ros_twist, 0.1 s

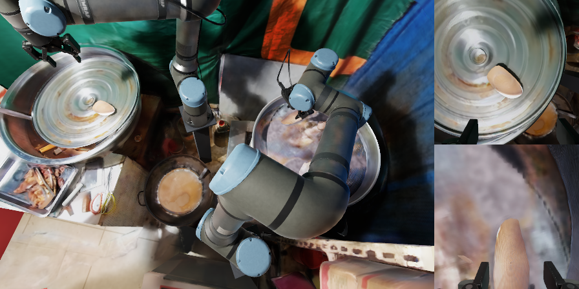R 388 119 934, 0 0 -100, -10 99 0, 58. L -401 466 1158, 1 5 -100, 99 -11 1, 80. Camera -84 -218 1749, 12 34 -93, 94 -33 0

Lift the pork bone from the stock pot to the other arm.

right_twist: {linear: {x: -0.026, y: 0.010, z: 0.016}, angular: {x: -0.02, y: 0.01, z: 0.04}}
right_gripper: {position: 0.058}
left_twist: {linear: {x: 0.000, y: 0.000, z: 0.000}, angular: {x: 0.00, y: 0.00, z: 0.00}}
left_gripper: {position: 0.080}
